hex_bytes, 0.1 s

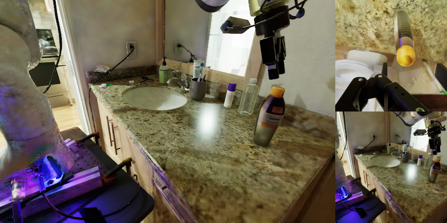R 305 100 439, 26 93 -24, 69 0 73, 72. Camera 327, 1 45 90, 100 -2 0

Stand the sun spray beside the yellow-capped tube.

8278058C67F98097E72EB
